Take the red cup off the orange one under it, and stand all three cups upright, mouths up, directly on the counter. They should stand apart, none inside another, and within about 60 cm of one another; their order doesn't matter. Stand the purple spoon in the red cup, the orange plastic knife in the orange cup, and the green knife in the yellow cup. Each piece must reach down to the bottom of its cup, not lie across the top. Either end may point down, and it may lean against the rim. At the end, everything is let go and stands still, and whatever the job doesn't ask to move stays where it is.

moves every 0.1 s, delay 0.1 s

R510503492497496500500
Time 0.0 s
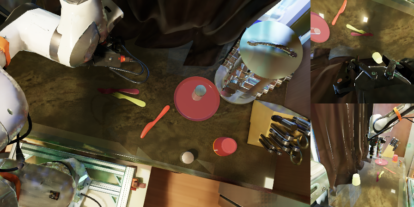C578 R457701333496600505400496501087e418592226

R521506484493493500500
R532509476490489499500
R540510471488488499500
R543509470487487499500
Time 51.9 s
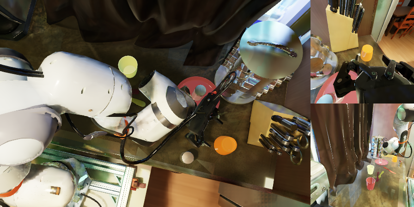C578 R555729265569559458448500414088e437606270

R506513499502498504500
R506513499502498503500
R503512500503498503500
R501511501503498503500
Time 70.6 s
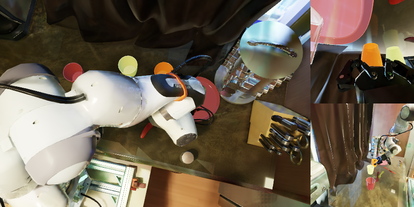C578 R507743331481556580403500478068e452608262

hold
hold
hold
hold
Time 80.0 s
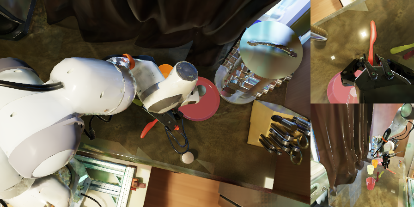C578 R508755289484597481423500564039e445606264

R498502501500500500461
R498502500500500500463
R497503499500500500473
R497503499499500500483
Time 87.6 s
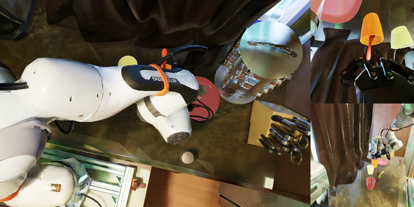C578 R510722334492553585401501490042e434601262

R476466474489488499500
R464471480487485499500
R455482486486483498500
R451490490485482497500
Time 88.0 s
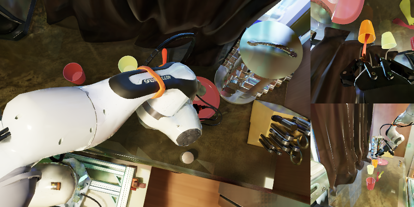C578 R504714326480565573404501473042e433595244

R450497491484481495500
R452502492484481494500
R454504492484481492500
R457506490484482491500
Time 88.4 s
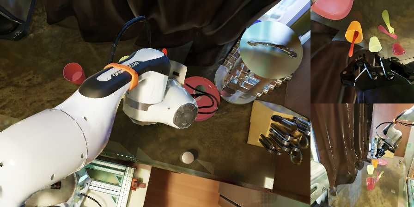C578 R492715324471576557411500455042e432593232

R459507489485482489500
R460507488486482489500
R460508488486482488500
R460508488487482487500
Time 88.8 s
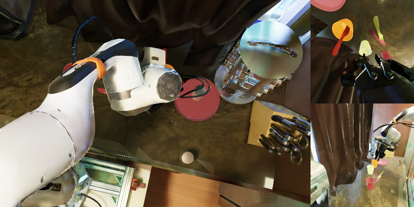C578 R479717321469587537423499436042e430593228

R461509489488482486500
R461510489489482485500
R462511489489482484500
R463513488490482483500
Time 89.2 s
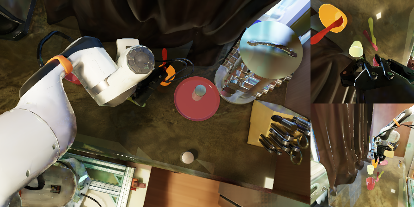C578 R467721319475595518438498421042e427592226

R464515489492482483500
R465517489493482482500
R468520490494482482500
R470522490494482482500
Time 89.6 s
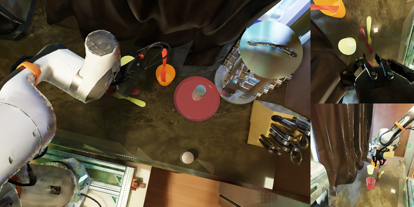C578 R456726316489599503456498410042e423592226

R480516493497488487500
R486518495498489488500
R491520496499490488500
R493521497499490488500
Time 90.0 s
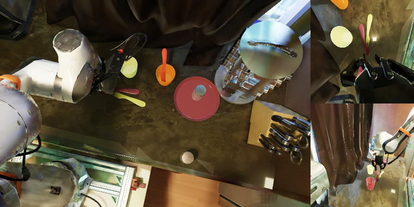C578 R449731314505600497473499404042e421592228

R493518498499493491500
R496517499500494492500
R499515500500494493500
R501514501501495494500
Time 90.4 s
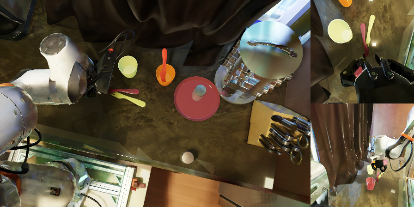C578 R447736313513599496481498402042e420592231

R500514501501495494500
R500513501501496494500
R499513501501496494500
R499513501501496495500
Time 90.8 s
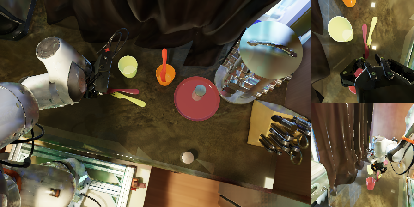C578 R447739313519598496487499401042e419592235

R499510501501498497500
R499507501
R499504501
R499502502
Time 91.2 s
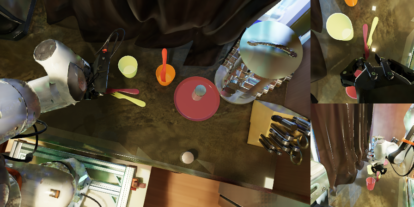C578 R447742313522598496490498400042e420592238

R499501503
R499502502
R499502500
R499502499
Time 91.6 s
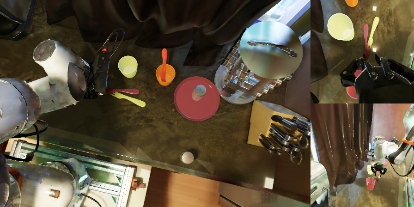C578 R447742314522597497490500401042e420592238

hold
hold
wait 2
R501510500
R502519500
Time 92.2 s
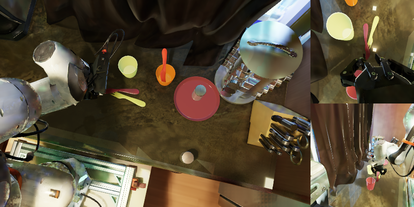C578 R447742313522597498490500401042e420592240

R502523499
R502525499
R503523501
R504519503
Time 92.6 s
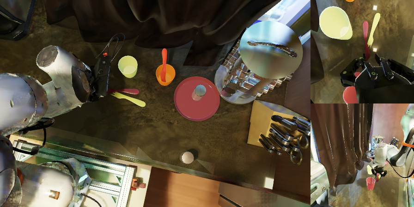C578 R447748312522598498490500401042e421593245

R505515505
R505512506
R506511506
R506509505
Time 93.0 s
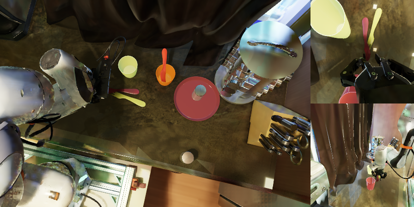C578 R447752312522598498490500401042e423594250

R506509505
R506509505
R506506505
R506504505
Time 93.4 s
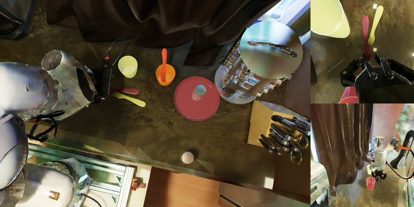C578 R447755312522598498490500401042e424595253

R506502505
R506501505
R506501505
R506501504
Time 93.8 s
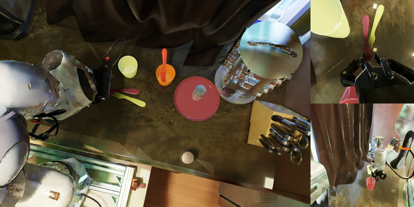C578 R447755312522598498490500401042e424596254

R505501504
R503501503
hold
hold
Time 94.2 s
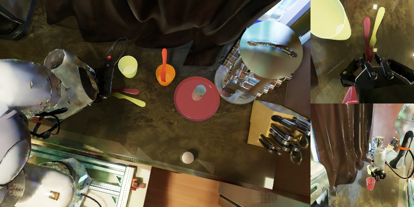C578 R448755313522597498489500401042e424596255

hold
hold
hold
hold
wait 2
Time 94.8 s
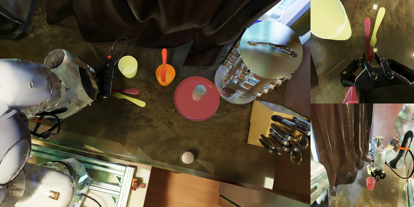C578 R449755313522597498489500401042e424596255

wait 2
R498501499499499500460
R498501499499499500460
R498501499499499500461
R500500500500500500471
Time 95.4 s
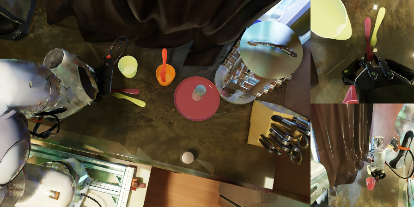C578 R448755314522597498490500401026e424596255

R500500500500500500479
R500500500500500500479
R500500500500500500479
R500488500
R500477500
R497463501501500507490
R494450500501500513490
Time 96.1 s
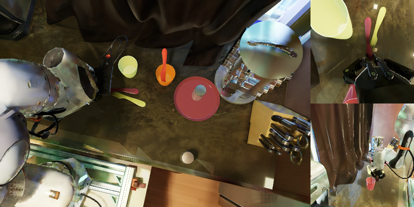C578 R448754315521598498490500401022e424596253

R488442499502499518490
R481440496503498522490
R472442494503498524490
R467445495503498525490
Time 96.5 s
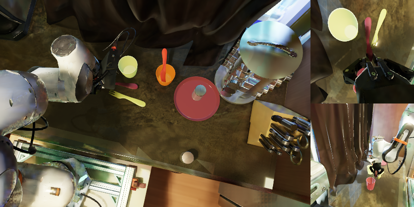C578 R447742318505600499488500401022e422593242

R463447498503498526490
R462448502504497527490
R460449504504497527490
R460450505504497527490
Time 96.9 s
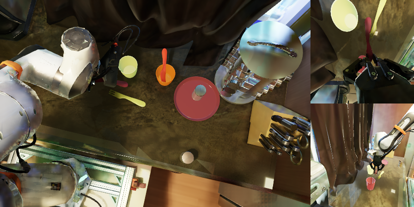C578 R439729319483599501488499401021e423592229

R459451506504498527490
R458451508505498528490
R458452508505498528490
R458451509505498528490
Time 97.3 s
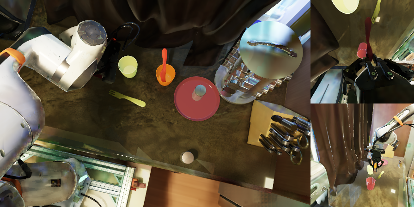C578 R429718322460592503488498401021e425592224

R458451509505497528490
R457451509506497528490
R457451510506497528490
R458452510506498528490
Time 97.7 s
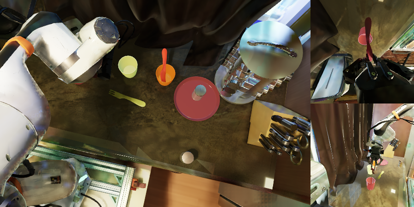C578 R419708326439579505488498401021e428593224

R466463508505498525490
R474475506505498521490
R481484504505498518490
R483489503504498517490
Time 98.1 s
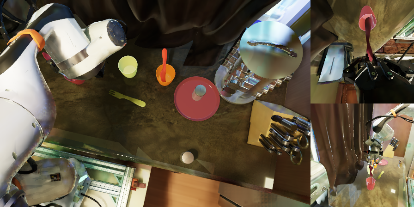C578 R411700328425565508488498401021e429593226

R487489502504497513490
R490489502504497509490
R492487502504498507490
R492485502504498506490
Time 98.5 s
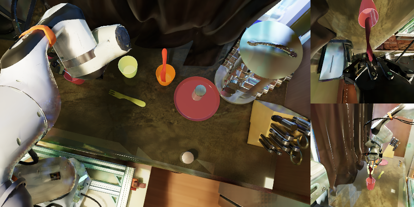C578 R409702328420559508488497401021e429593230

R492484501504498506490
R493484500504498506490
R494487500503499505490
R496491499502499503490
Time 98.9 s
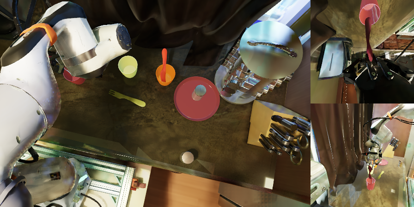C578 R408699329418556508490499401021e429593231

R498495499
R499497499
R499498499
R500498499
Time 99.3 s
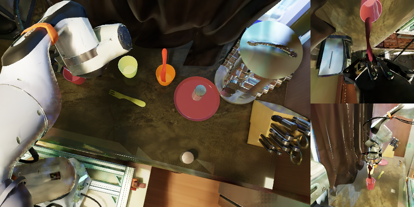C578 R407698329417555508491500400021e429593231

hold
hold
hold
R500501498
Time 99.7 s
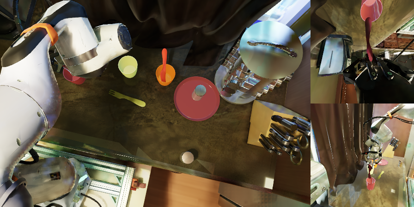C578 R407697329416554508491500400021e429593230

R500502498
R500502498
R500502498
R500501498
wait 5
R502512499
R504524498500501501490
R506537498
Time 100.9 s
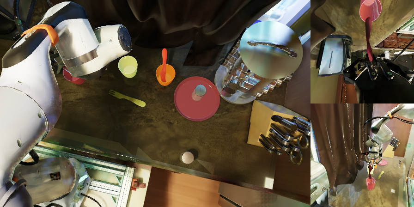C578 R407698328416554508490499400021e429593231

R508547500
R508551502501500501490
R508551504
R507546505501499500490
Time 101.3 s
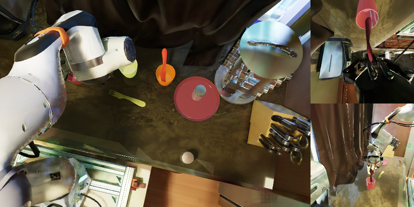C578 R408709326415552509488499401021e427593239

R506540505
R505530506
R505522507
R504513508502499500520
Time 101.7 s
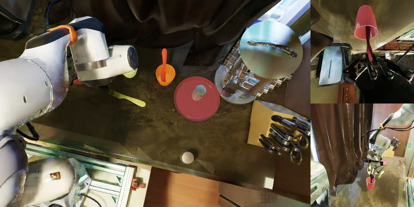C578 R409718325415552509488498401021e425594248

R504508508503499500520
R503505508503499501520
R503504508503499501513
R502504507
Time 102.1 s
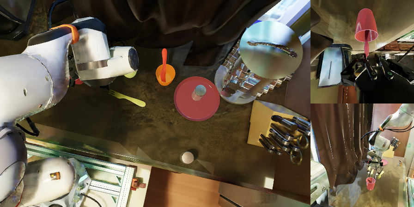C578 R409719325415552509488498401039e425595250

R503504507
R502505506
R501504504
R500503502
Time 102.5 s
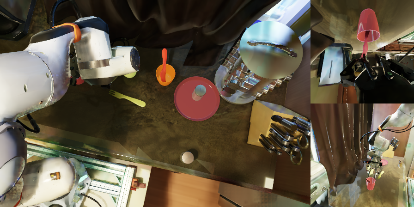C578 R410720327415551510488500401041e424595252

hold
hold
hold
R509488498
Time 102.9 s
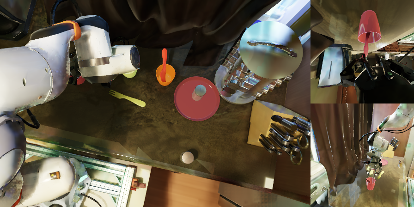C578 R410721327415551509490500401041e424596254

R517478497
R526476494499501495500
R532476491498502490500
R533482489497504483500
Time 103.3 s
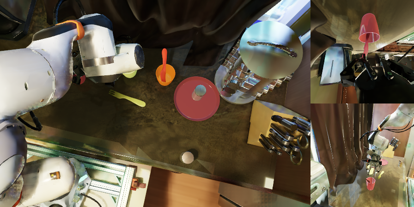C578 R416718326416554508490500400041e425595250

R533490489497506477500
R529498489497508474500
R525503488497508472500
R522507487497508472500
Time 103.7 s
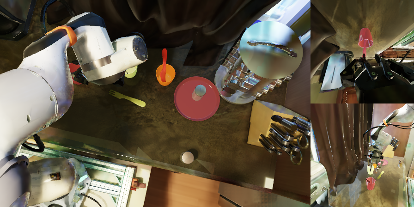C578 R426717324429570508487498401041e428593239

R522510487498508471500
R522512488498508471500
R523513488498508470500
R524513489497508470500
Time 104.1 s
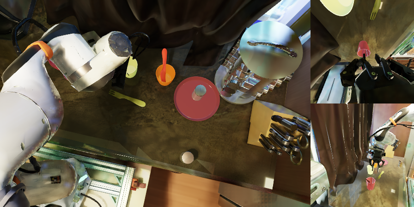C578 R433722321451587506482496402041e428592229

R525512490497508470500
R526512491497508471500
R526513492498508471500
R526513492498508471500
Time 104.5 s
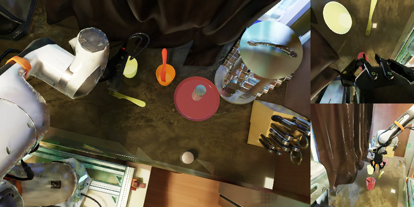C578 R442728317480598500475495403041e424592227

R526514493497507471500
R525516494496507471500
R524518496496507471500
R516514500499505480500
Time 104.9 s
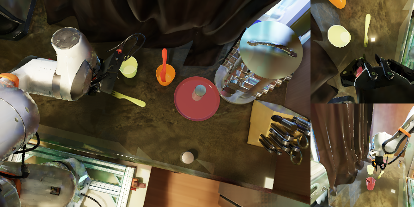C578 R449731313505600493469495405041e420592229

R513515502499504482500
R512513503499504484500
R513512504499503483500
R508508507500502488500
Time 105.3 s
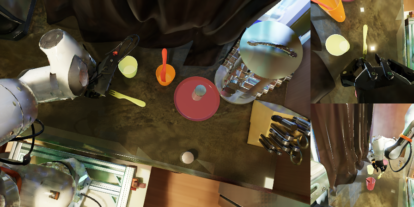C578 R454737310525596486464496407041e419592236

R506507507500502489500
R505506507500502490500
R505505506499502489500
R504506506499502489500
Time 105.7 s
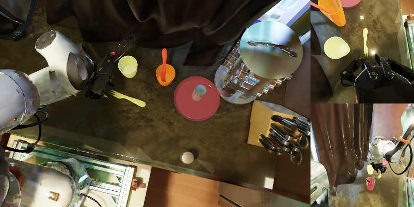C578 R455739310532593484462497407041e419592241

R504506506499502489500
R504506506499502490500
R502504507500501492500
R500501508501501495500
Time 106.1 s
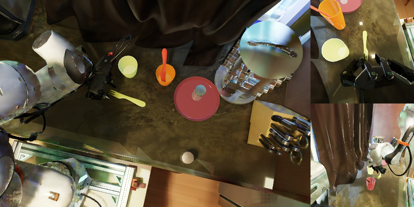C578 R457742309540589479460497408041e420593246

R499499508502500496500
R499497508503500497500
R498496507503499497500
R498496507503499498500
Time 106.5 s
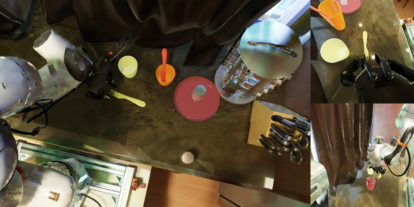C578 R457743310541588478459497409041e420594249

R498496505503500498500
R499497503
R500497501
R501498500
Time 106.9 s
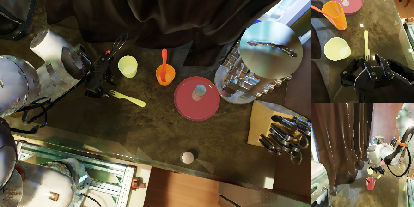C578 R457742311543588480459499409041e420594249

R501498499
R500498499
hold
hold
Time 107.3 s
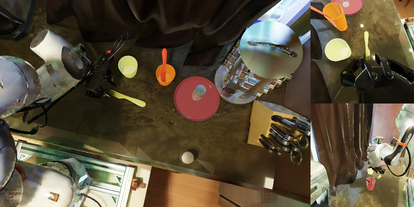C578 R457742311544588481459500409041e420594249

R499500498
R498501498
R498501498
R499501499
hold
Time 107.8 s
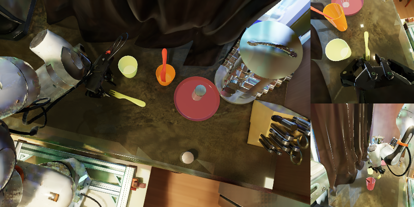C578 R457742311544588481459500409041e420594248

hold
hold
R501511500
R502519499500499501500
R503524499
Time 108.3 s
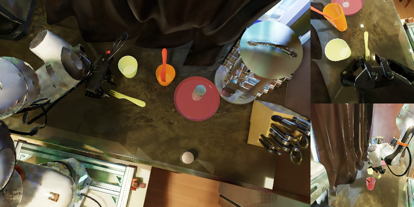C578 R457742311544588481460500408041e420594249

R504528500
R505528501
R505526502500500502500
R505522503
